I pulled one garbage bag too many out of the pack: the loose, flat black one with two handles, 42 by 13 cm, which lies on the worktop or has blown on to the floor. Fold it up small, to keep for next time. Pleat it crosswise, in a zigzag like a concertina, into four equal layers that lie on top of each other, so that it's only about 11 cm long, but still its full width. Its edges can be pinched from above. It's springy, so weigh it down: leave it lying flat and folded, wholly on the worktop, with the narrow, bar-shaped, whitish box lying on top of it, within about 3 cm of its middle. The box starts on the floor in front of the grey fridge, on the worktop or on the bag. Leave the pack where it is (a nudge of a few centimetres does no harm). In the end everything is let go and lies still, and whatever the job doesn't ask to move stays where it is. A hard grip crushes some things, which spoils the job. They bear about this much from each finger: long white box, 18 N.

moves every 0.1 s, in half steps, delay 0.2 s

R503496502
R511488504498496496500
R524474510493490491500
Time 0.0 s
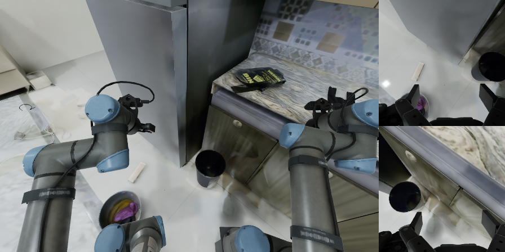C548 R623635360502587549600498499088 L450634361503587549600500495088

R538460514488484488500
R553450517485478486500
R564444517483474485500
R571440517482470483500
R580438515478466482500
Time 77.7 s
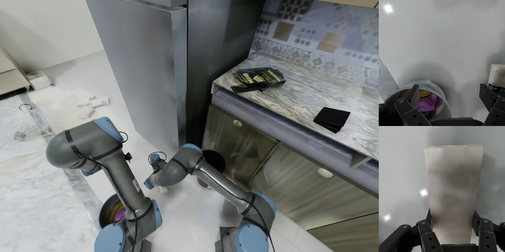C548 R446836383508598480594500534055 L381772391499600500591500541088

R497498501
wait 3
R498490503501498503500
R489468510501496503500
R479432520501492505500
R470394531502490508500
R464354541505486512500
R463322543505484515500
R465292544507480516500
R472268539508478518500
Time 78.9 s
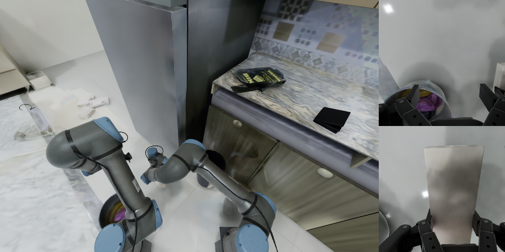C548 R440815388503598483591504541055 L381772391499600500591500541088

R481244535509476520500
R496228526511474521500
R511214516511472521500
R530210501514470520500
R547210488516470521500
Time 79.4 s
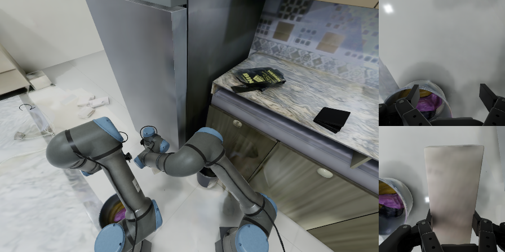C548 R435760396491599489581513558055 L381772391499600500591500541088

R566216472518470520500
R581226457518470520500
R595242442519470518500
R605260432519470518500
R615284424520470517500
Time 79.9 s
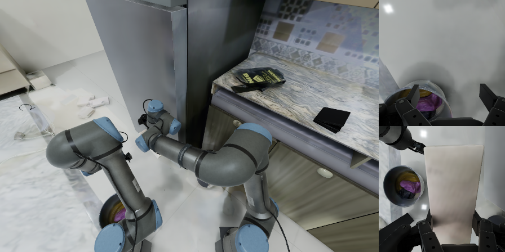C548 R448696391477597498562516577055 L381772391499600500591500541088

R618306419519472516500
R618332414520474514500
R614356414519476511500
R608382415519478511500
R597404423515482509500
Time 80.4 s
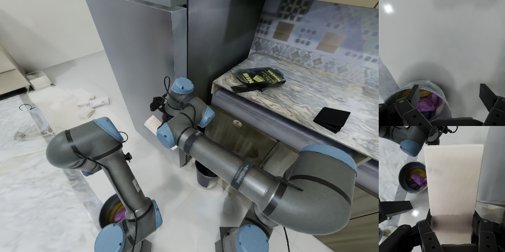C548 R473651373464593507542510590055 L381772391499600500591500541088

R585424432514484508500
R568444445511488504500
R552462459510490503500
R531480474505496503500
R515494490
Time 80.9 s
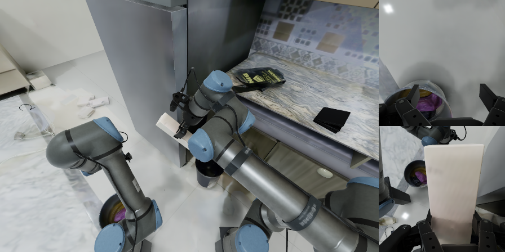C548 R492631357457589512529501596055 L381772391499600500591500541088

R503502499
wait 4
R507498509501500498500
R522492529503500495500
R547480563506502490500
R577470597509506485500
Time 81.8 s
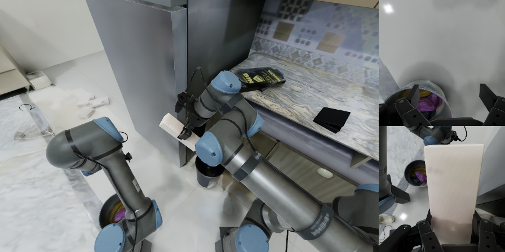C548 R495629356456589513528499596055 L381772391499600500591500541088

R610462621512508479500
R646460638513508475500
R682456645510508471500
R718456643506508466500
R752456631503508464500
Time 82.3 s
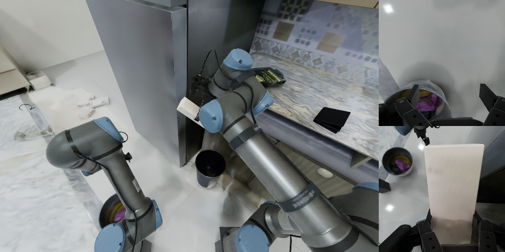C548 R518622379470593522531488594055 L381772391499600500591500541088

R783460612498506464500
R690476564497504477500
R702480543493504477500
R733480522489504475500
R714482520490504478500
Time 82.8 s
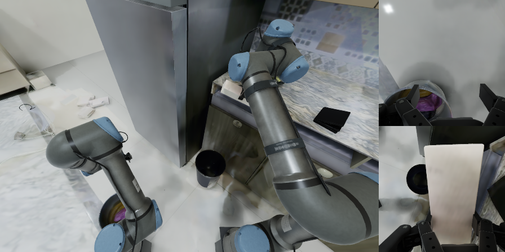C548 R569614403494597523531480593055 L381772391499600500591500541088

R710488494488502481500
R729490471482500483500
R706488473486502485500
R690494454485502486500
R692496435482502487500
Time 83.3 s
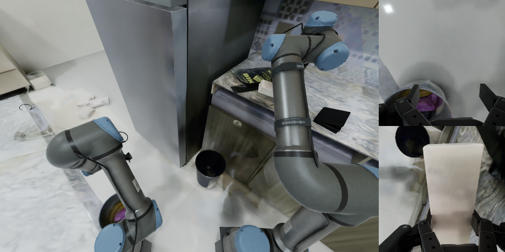C548 R620610403510599514530484594055 L381772391499600500591500541088

R752496401476502486500
R710500397477500491500
R668502402480500495500
R623502422486500496500
R572502450491500499500
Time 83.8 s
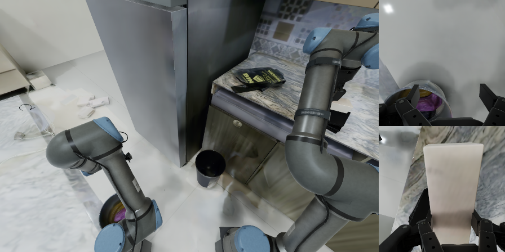C548 R664610386519598499530495595055 L381772391499600500591500541088

R532502477
R509500493
hold
hold
hold
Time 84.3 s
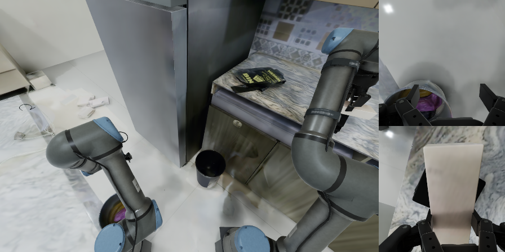C548 R677610378519598494530500595055 L381772391499600500591500541088

R500510500
R500518500
R500524500
R498520499
R498518499
R499516497
R500512500
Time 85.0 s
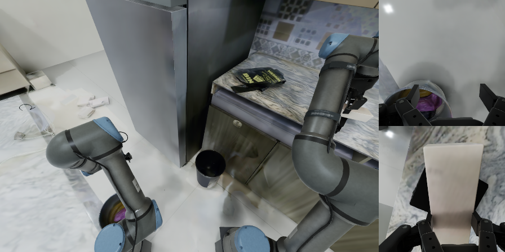C548 R677614378519598494530500595055 L381772391499600500591500541088

R500510500
R500508500
R498510499
R498510499
R498508499
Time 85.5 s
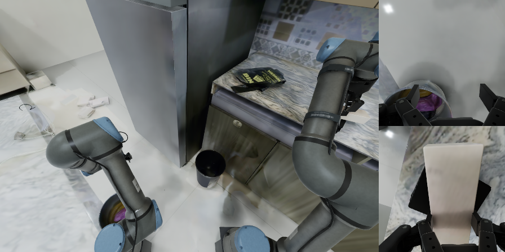C548 R677617378519598494530500595055 L381772391499600500591500541088

R498508499
R498506499
R498506499
R500504500
R500504500
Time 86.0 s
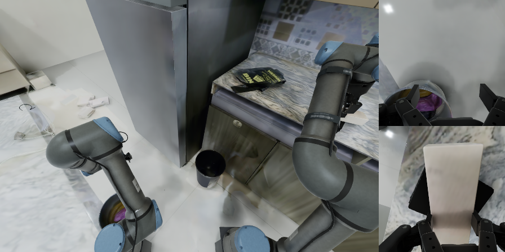C548 R677619378519598494530500595055 L381772391499600500591500541088

R500504500
R498504499
R498504499
R498504499
R500504500
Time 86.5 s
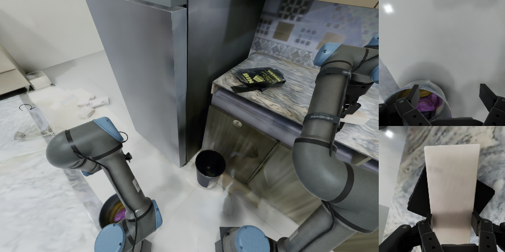C548 R677620378519598494530500595055 L381772391499600500591500541088

R500504500
R500504500
R498506499
R498504499
hold
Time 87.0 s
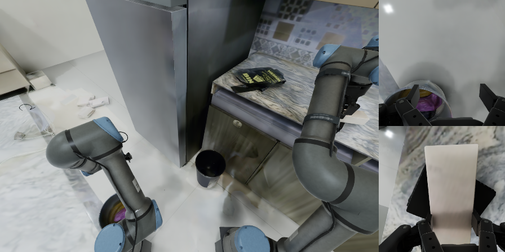C548 R677622378519598494530500595055 L381772391499600500591500541088

hold
hold
hold
R500500500500500500532
R500500500500500500532
R500500500500500500532
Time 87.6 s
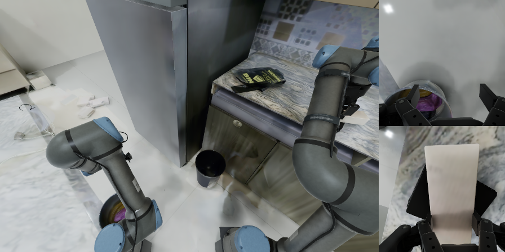C548 R677622378519598494530500595056 L381772391499600500591500541088

R500500500500500500519
R500500500500500500507
hold
hold
hold
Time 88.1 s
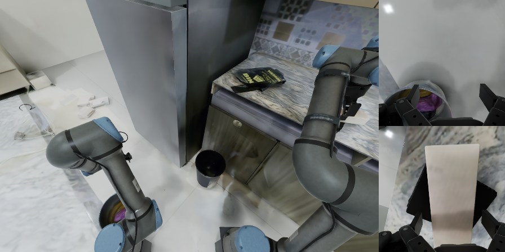C548 R677622378519598494530500595087 L381772391499600500591500541088

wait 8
R479462504508500495500
R440392506521500492500
R423362505529500490500
R446406501520500493500
R482472499505500499500
hold
hold
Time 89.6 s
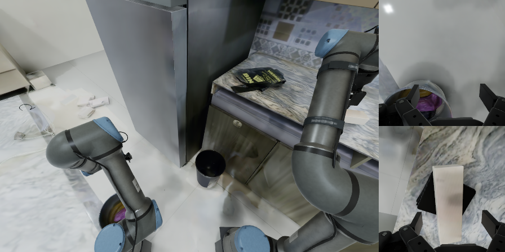C548 R667604378524597507530486594087 L381772391499600500591500541088

hold
hold
hold
hold
hold
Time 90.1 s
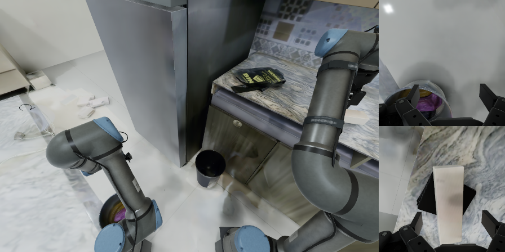C548 R667604378524597506530487595087 L381772391499600500591500541088

hold
hold
hold
hold
hold
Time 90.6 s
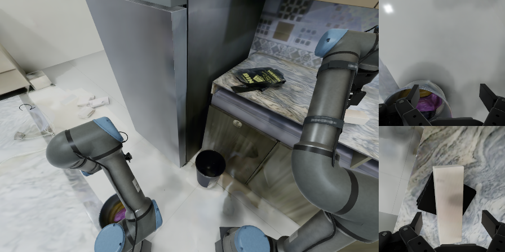C548 R667604378524597506530487595087 L381772391499600500591500541088

hold
hold
hold
hold
hold
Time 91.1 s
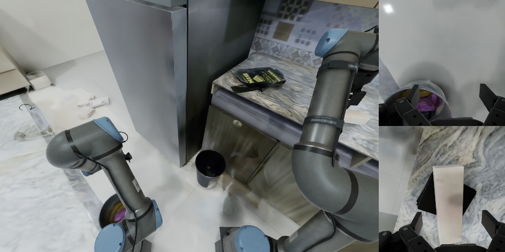C548 R667604378524597506530487595087 L381772391499600500591500541088

done
